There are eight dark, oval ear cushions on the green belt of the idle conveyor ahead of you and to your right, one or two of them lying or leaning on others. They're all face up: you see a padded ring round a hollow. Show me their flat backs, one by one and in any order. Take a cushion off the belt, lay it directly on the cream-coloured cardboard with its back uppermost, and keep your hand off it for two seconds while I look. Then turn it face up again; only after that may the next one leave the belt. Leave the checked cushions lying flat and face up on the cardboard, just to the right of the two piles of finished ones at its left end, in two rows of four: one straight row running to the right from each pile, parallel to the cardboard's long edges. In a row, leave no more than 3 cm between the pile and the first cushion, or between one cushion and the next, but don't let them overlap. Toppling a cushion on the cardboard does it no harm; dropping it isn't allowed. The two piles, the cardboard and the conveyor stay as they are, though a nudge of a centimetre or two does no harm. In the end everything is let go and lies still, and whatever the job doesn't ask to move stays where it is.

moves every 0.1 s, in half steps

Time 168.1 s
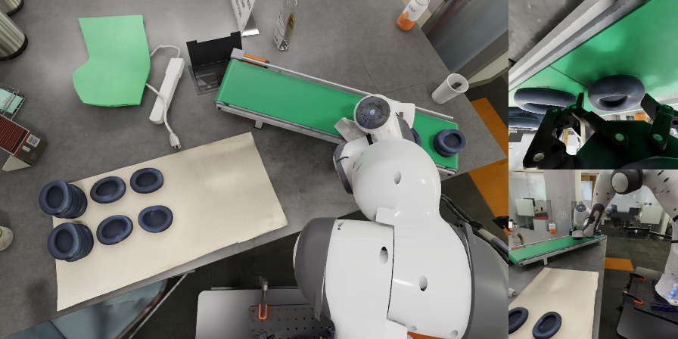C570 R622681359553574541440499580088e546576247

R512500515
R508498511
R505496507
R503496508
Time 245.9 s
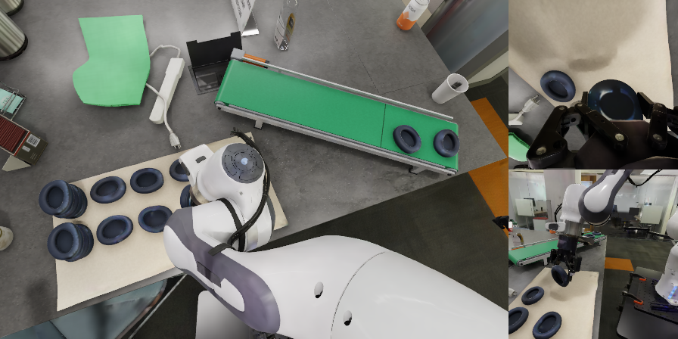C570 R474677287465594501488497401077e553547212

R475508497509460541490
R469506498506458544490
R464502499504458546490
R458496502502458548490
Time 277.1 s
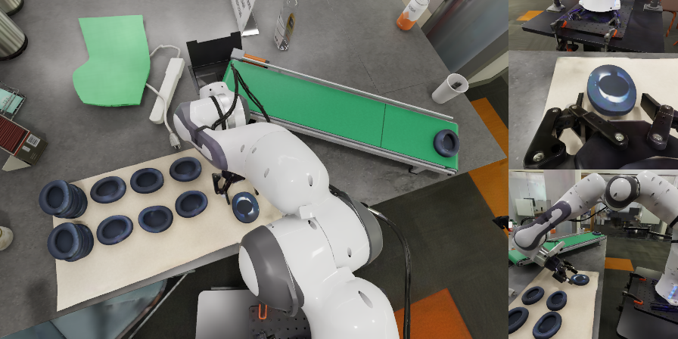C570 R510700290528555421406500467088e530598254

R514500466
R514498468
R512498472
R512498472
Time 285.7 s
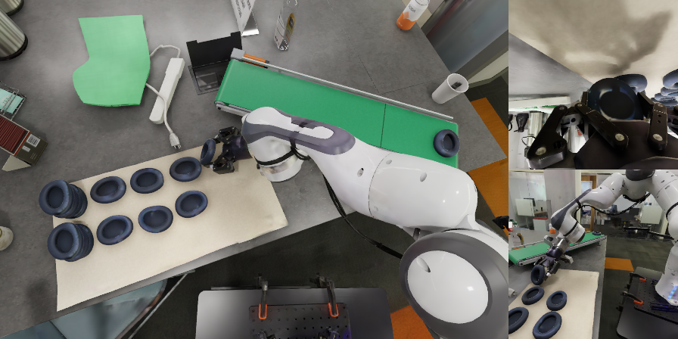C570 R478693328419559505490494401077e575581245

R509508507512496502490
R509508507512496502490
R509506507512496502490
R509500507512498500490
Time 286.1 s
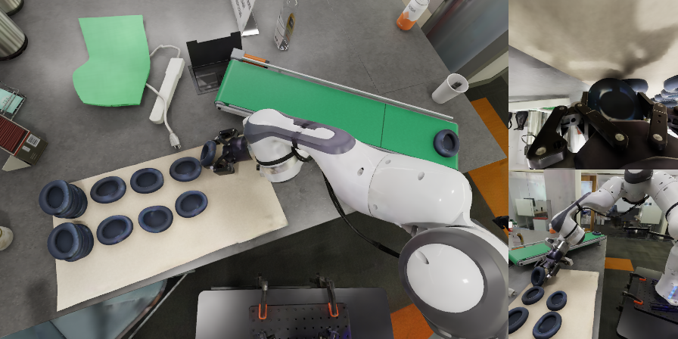C570 R478695328418557505490494401077e576584246

R509496507512498498490
R509496507512498498490
R509496507512496496490
R511496507512496496490
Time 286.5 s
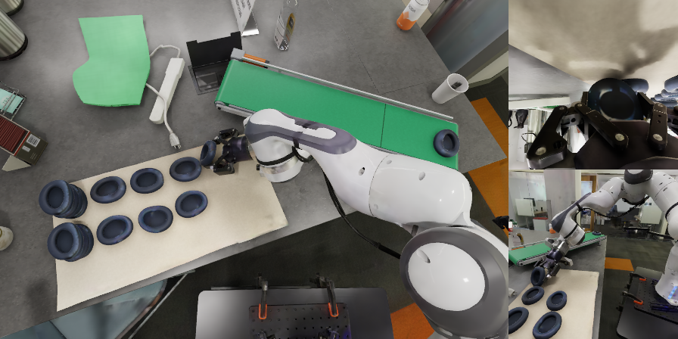C570 R478695328417556505491496401077e577584246

R511498505510498497490
R508498503506500497490
R506498501
R504498497
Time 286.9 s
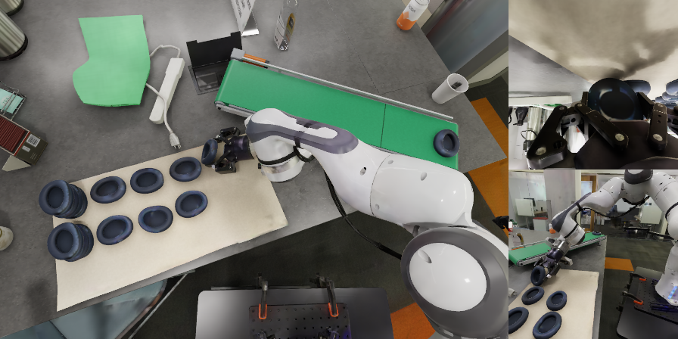C570 R479695329418556507491499400077e577584246

R501498496
R501498494
R501498494
R501500494
R503500494
R503498496
R504498497
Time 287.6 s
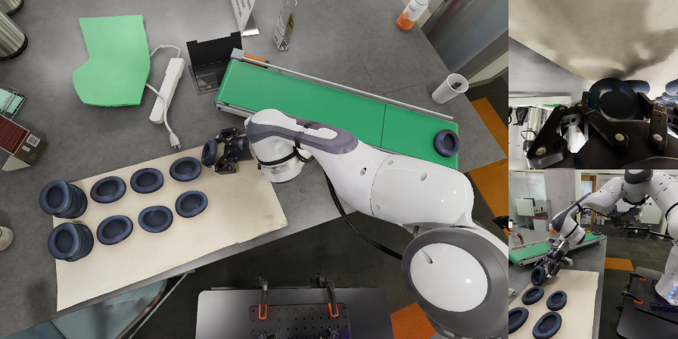C570 R479695329418556507491499400077e577584246

hold
R502498498500500498514
R500498498500500498511
R500500500500500498511
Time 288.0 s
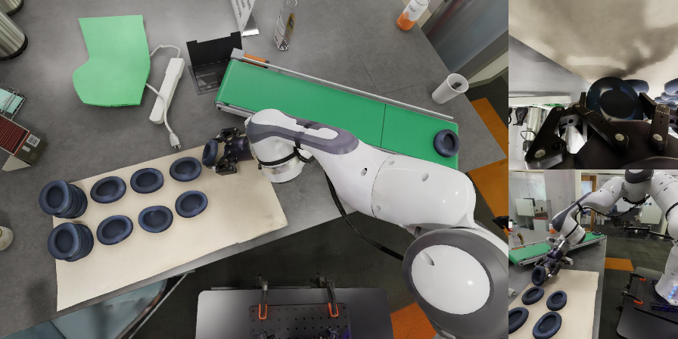C570 R479694329418557507491499400085e577583246

R500500500500500500506
hold
hold
hold
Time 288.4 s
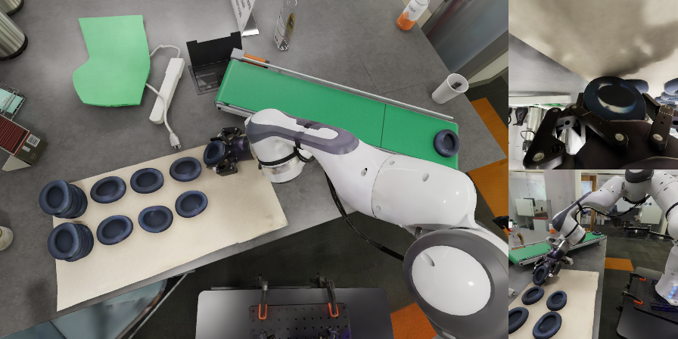C570 R480694328418557507491499400088e577583245

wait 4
R518484500
R538466497
R558436494498500486500
R567408489497498476500
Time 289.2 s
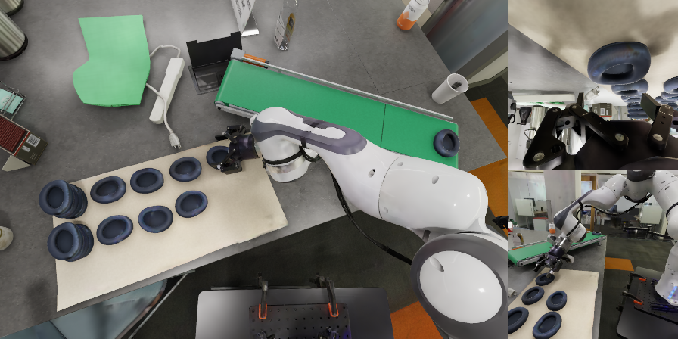C570 R484691330419558509489500401088e577579243

R560392484495496460500
R551390477493494448500
R545398472490494439500
R541404472490496437500
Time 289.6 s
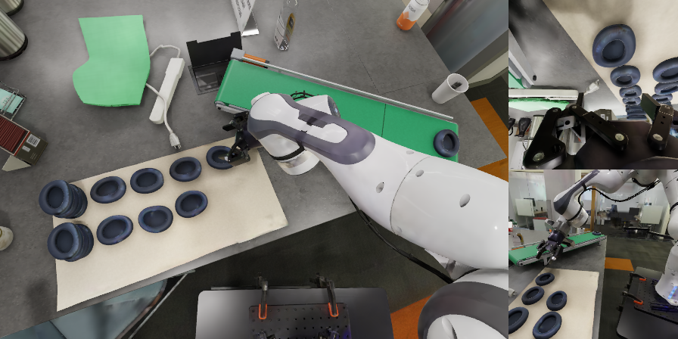C570 R491676330432573507490501400088e568563233

R537418475492498442500
R538432479493498450500
R534460481494500467500
R528486484493500481500
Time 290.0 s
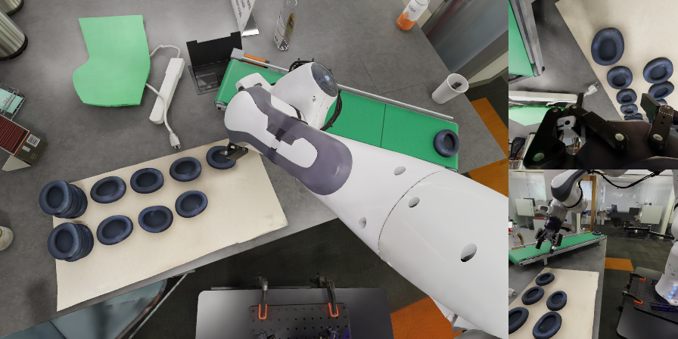C570 R493664329449586507491502400088e557554224

R522504487492500489500
R519512489493498493500
R515510490493498493500
R509508493495496493500
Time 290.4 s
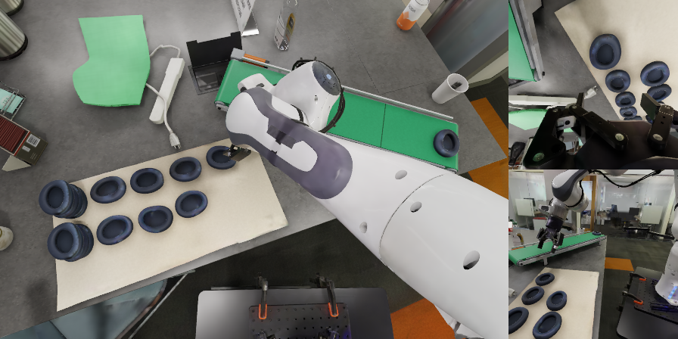C570 R495665328451587505490501400088e556553223

R503504496495498495500
hold
R498496502
R499494506
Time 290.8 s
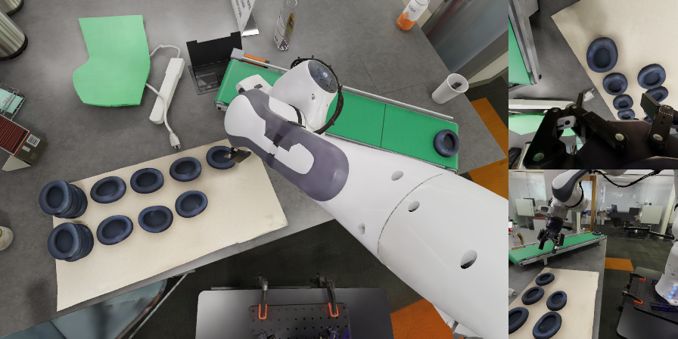C570 R496666327453588504491499400088e556553223

R501496506
R501498504
hold
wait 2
R520504515500508502500e506502503
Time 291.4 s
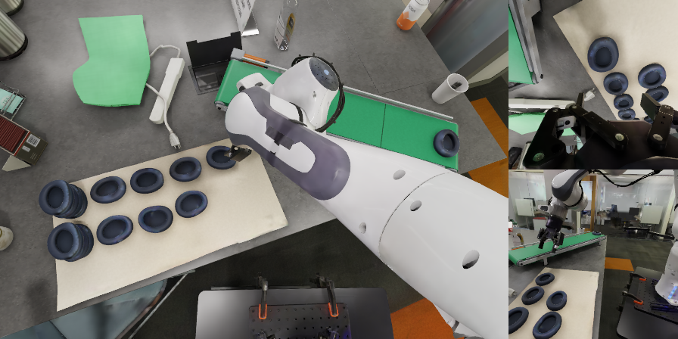C570 R496665327453588504491499400088e556553223

R583508552498532502500e517506508
R682514599496568503500e534512514
R799518638498606502500e553520517
R743516611501586506500e546518516
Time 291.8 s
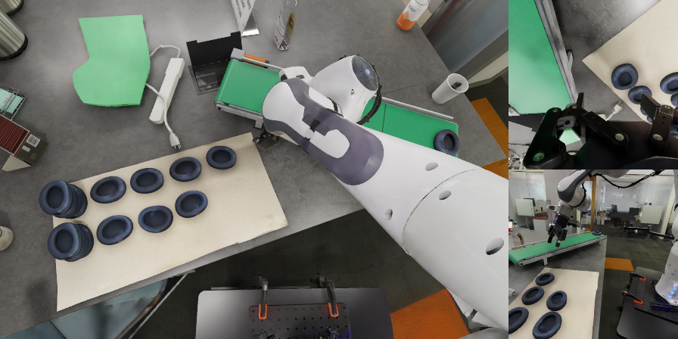C570 R525666340459590516459498409088e560554224

R810520604501606508500e559524518
R705516570503578508500e541520517
R805514565505606507500e550524516
R718510544505578507500e538520513
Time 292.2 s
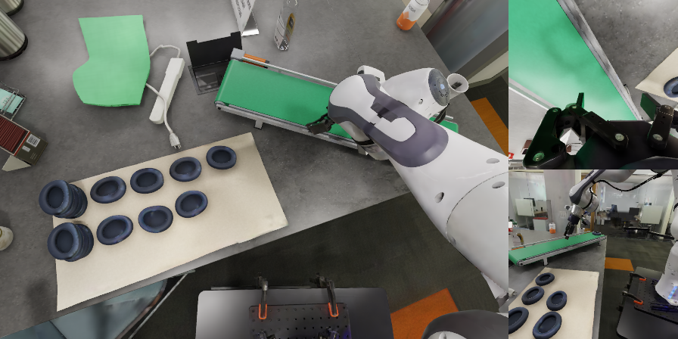C570 R568668349470589533422497437088e567556225

R832506521509606505500e554524511
R740506513508578503500e540520509
R832500476510604503500e553524507
R734502481510576503500e539520507
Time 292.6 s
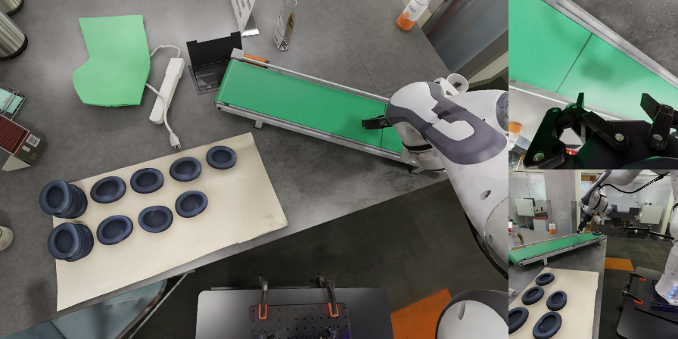C570 R612667348489589545402498478088e573558225

R801492444514594500500e549522504
R708496458512566500500e535520505
R751488427514578498500e541520503
R747484413516578496500e541520503
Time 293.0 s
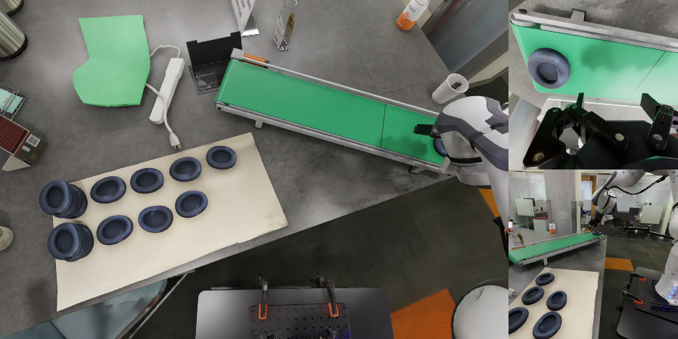C570 R651663338508587549401500517088e578559224

R711486420514568496500e535520503
R634498448510544499500e527518505
R562508484508522499500
R521514507508512499500
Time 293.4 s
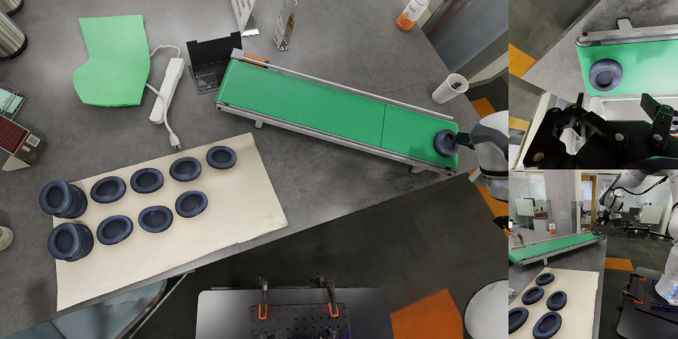C570 R671660328520585549407500537088e581560223

R510516513506508499500
R509516509506506499500
R511516507506506497500
R510514503
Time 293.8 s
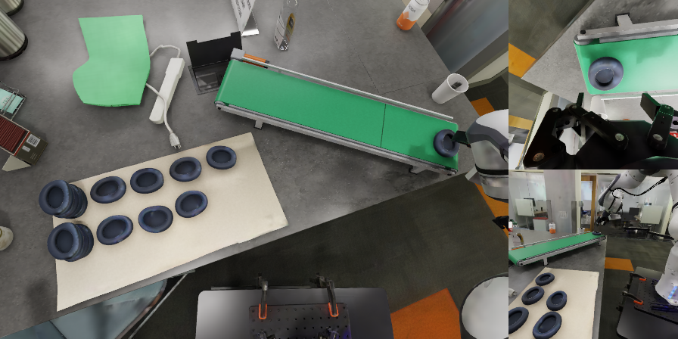C570 R672661329521584550408499540088e582561224

R506510501
R504504499
hold
R502496498
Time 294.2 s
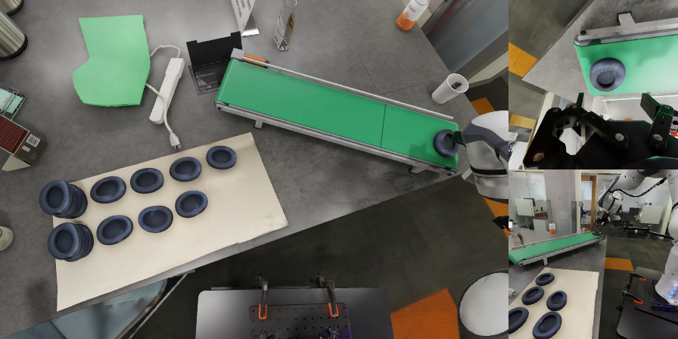C570 R672663330522584550409500541088e582562224

R502496498
hold
hold
R496498499
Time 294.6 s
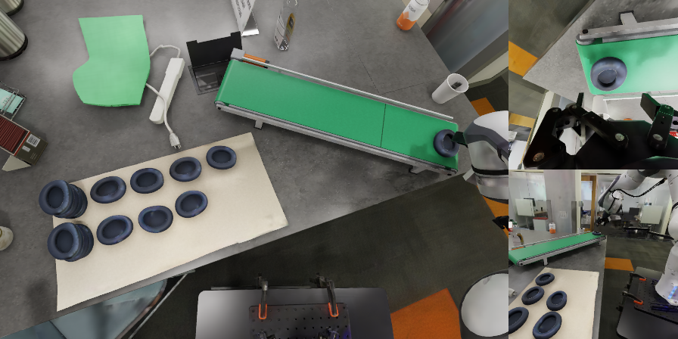C570 R673662329522583550409500541088e583562224

R496500499
R496520501506500499500
R498540502510500497500
R500564502515502494500
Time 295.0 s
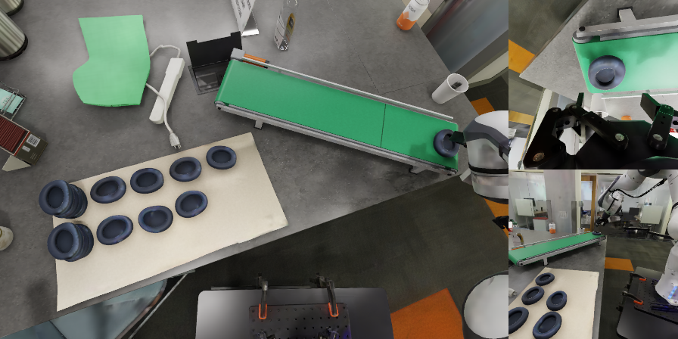C570 R672664331523581554408499540088e584563224

R502582500515502492500
R505586507515504492500
R510578513513502492500
R512554515509502493500
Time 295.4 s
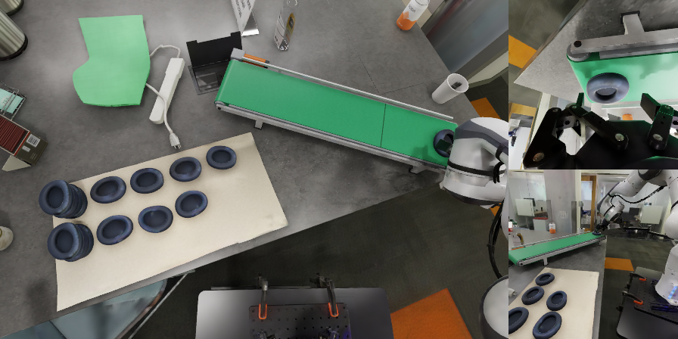C570 R672675331526576560409499541088e592568224

R520534528505502495500
R523522537
R522516542
R515514536
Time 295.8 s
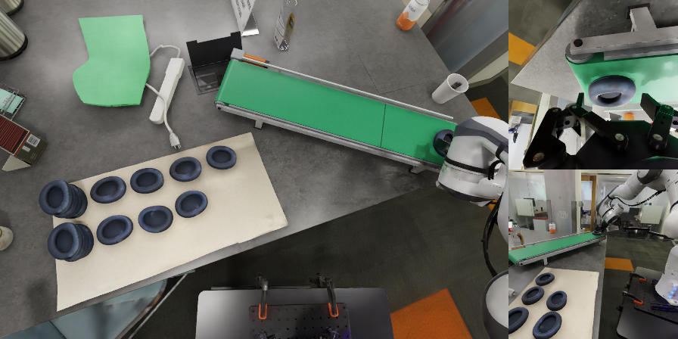C570 R674678335527574562409499541088e596573225

R512516533
R512518529
R512516527
R512516527
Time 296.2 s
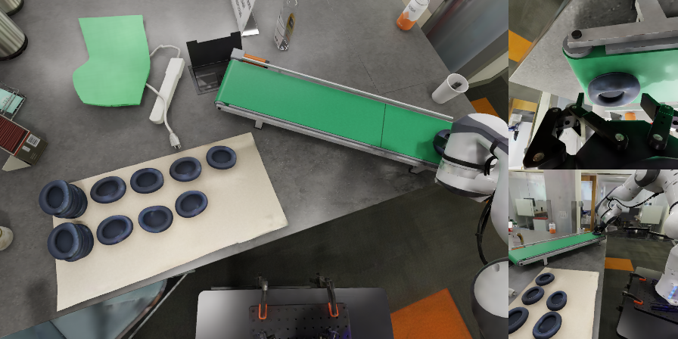C570 R676679338528573562409500542088e596575228

R510516527
R510518527
R507516521
R504514518
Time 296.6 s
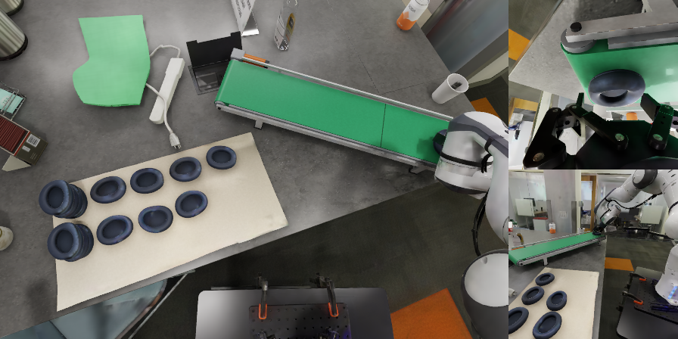C570 R677680340529573562409500542088e596577230

R502512512
R499510510
R497510508
R497510508
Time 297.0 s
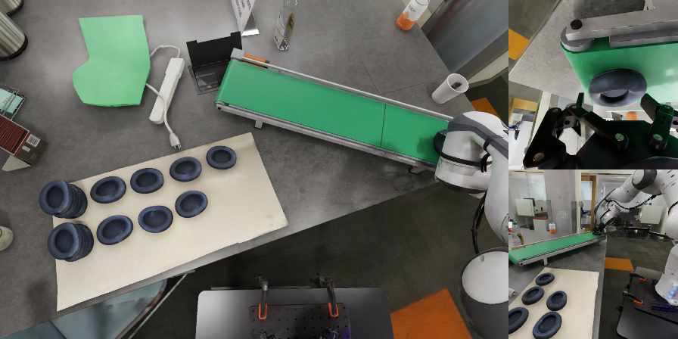C570 R677680340528573562409500542088e596578231

R497510506
R499508504
R500504502
hold
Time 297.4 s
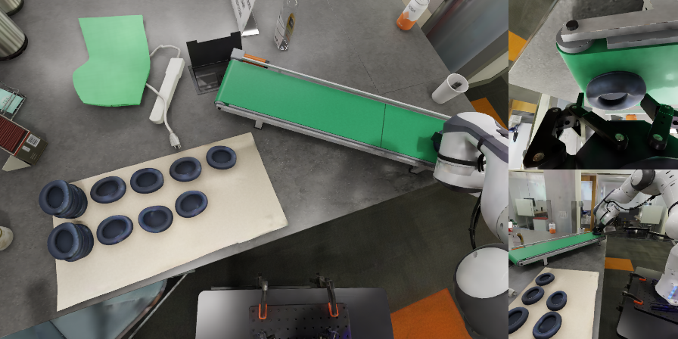C570 R677682341528574561409500542088e595579232

hold
hold
hold
hold
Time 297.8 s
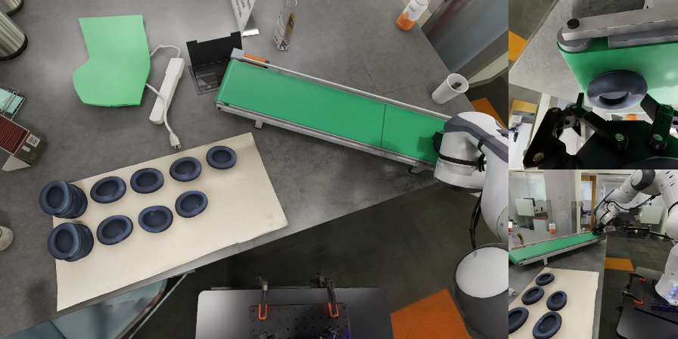C570 R677681341528574561409500542088e595579232

R498500498500500500460
R498500498500500500460
R498500498500500500460
R498500498500500500460
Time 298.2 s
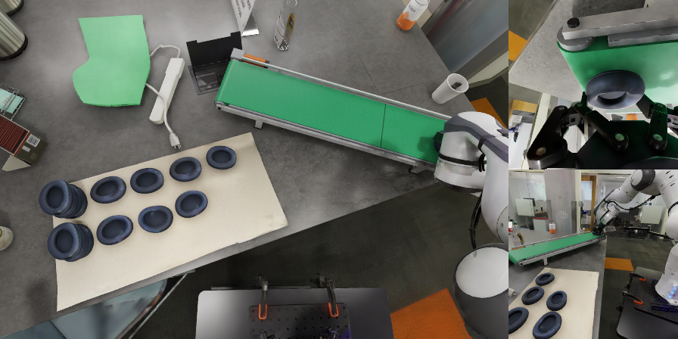C570 R678681341528574561409500542077e595579232

R498500498500500500460
R498502498500500500460
R498500498500500500460
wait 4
R495476493494500503490
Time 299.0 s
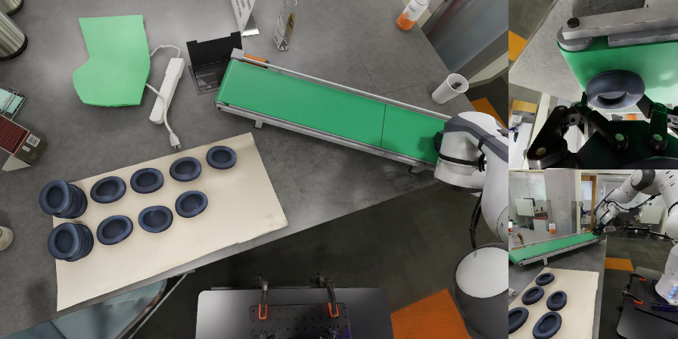C570 R678681341528574561409500542077e595578232

R492452489487500506490
R471420480473496512490
R450394472464496515490
R423404470464494515490
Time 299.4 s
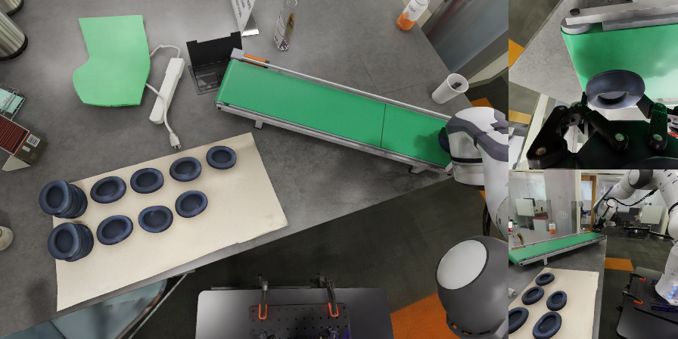C570 R674673341522583552408500539077e587573233

R405428466466494515490
R400458463468492514490
R400480461467490512490
R401486465469490510490
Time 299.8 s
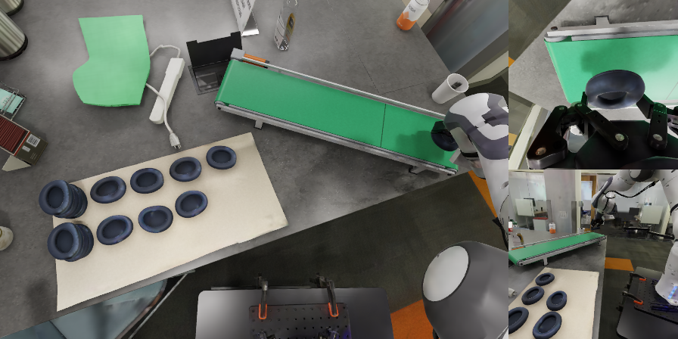C570 R660667338513591538406499533077e577566232

R399486469471490508490
R426484475479492507490
R424482478479492507490
R422480474476490505490
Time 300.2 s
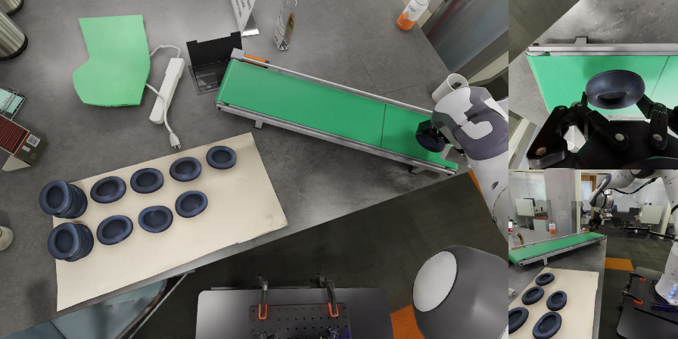C570 R647668336507596527404499528077e573563231

R412480473473490506490
R429478481480492505490
R427478483480492505490
R423478480476490503490
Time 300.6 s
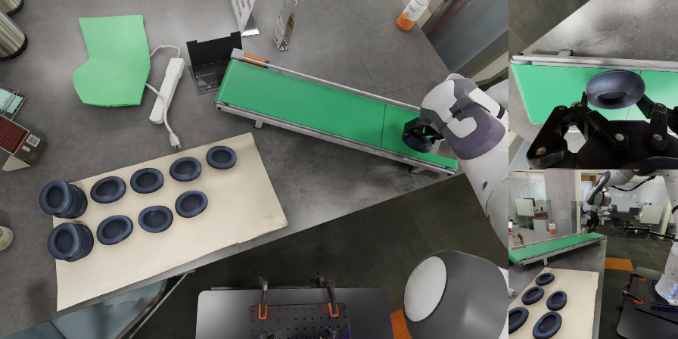C570 R636667333503599516403499522077e569561231

R414478477472490504490
R434476487480492503490
R432474491480492501490
R430474489478490501490
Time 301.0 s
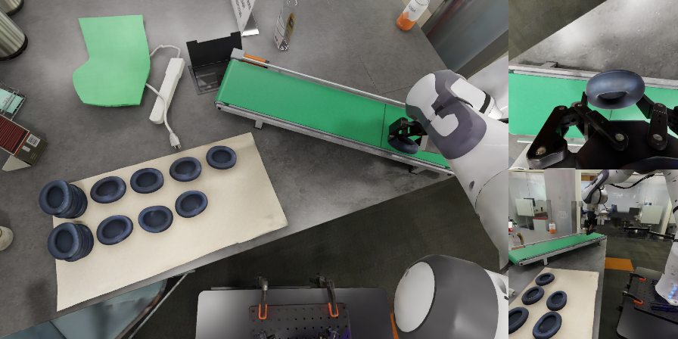C570 R624667331500600504401499517077e566560231

R418474487474488501490
R437476494480492501490
R433476495480492501490
R429478493478490499490
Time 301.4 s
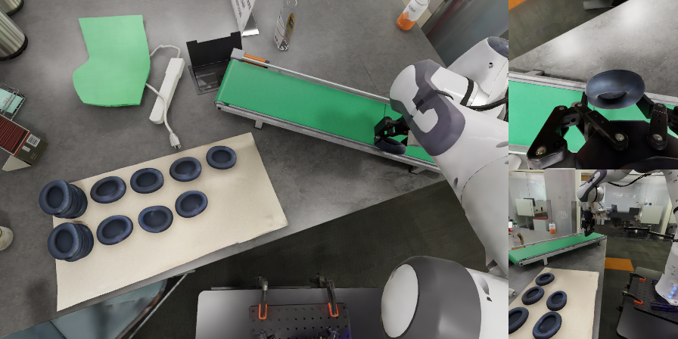C570 R612666328498600492401499511077e562560231

R418478491474488499490
R435480498480492499490
R433484497480492499490
R430490493478490499490
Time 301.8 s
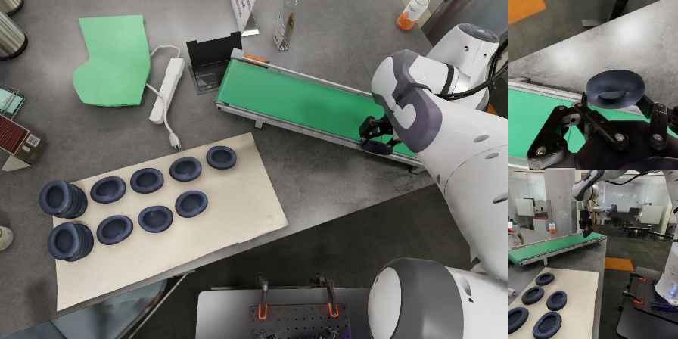C570 R601665325497598481400498506077e559560232

R422494488473488497490
R439494498481492496490
R437496496481492496490
R434498491479490497490
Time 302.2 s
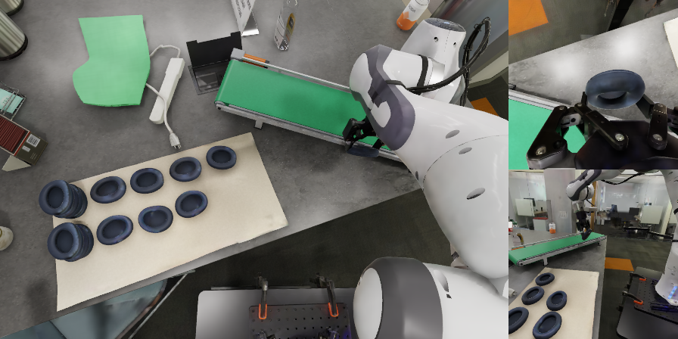C570 R590665321498595470400498501077e556561234

R423500484475490497490
R440498492481492496490
R438500490483492494490
R435502484481490494490
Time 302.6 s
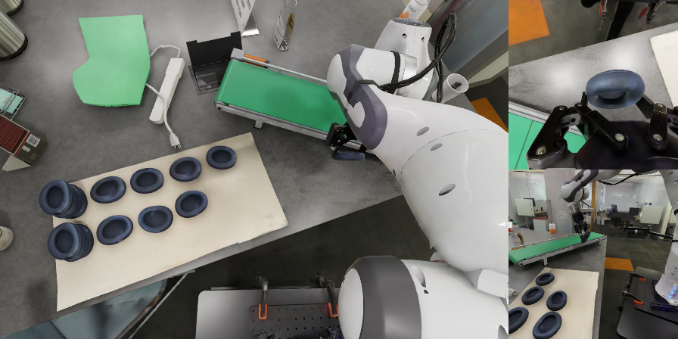C570 R579667317500592460400498496077e553562235

R424504476479490495490
R441502484483492496490
R439504482483492494490
R436506476483492494490
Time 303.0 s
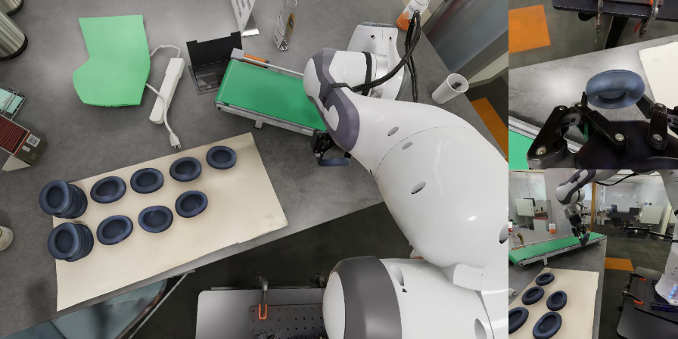C570 R569668312503587451400498491077e549563236

R425508469481490494490
R441504480485492494490
R438506474483492494490
R436506470483492494490
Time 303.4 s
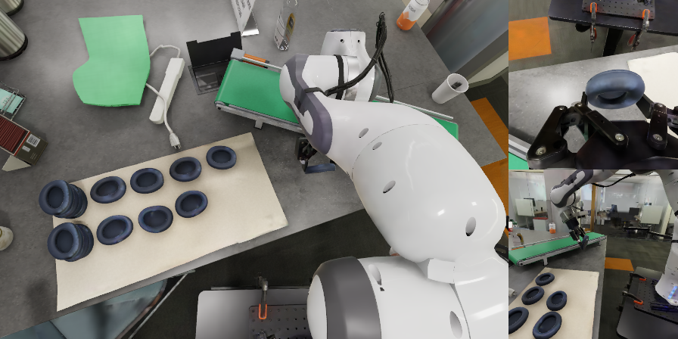C570 R559670307506582444401499487077e546565237

R425510464479490495490
R442506475485492494490
R438508474485492494490
R434508470483492492490
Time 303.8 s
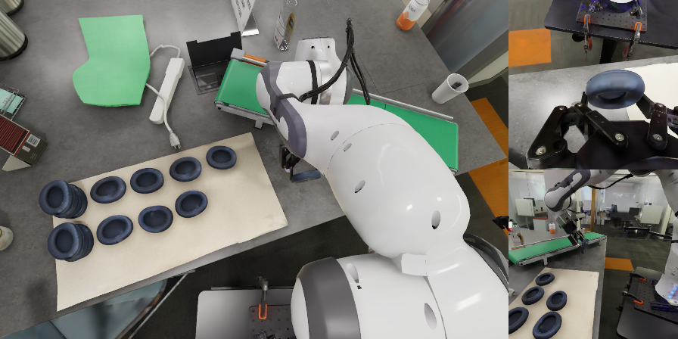C570 R550672302510577437401499483077e542566238

R425508466481490492490
R440506476485492494490
R438508476485490494490
R434508474483490492490
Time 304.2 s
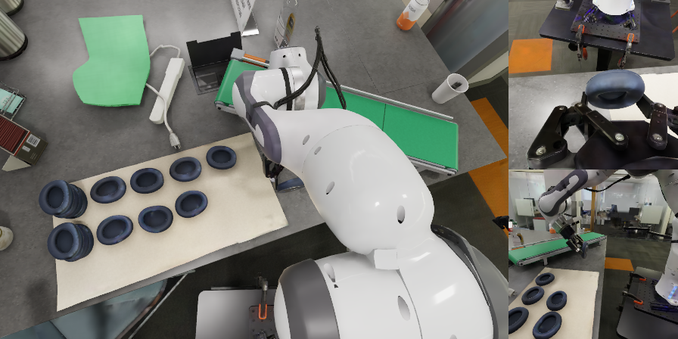C570 R540674295514571431402499478077e538568239

R425508469481490492490
R439506482485492492490
R435508482485492492490
R431508481483492492490
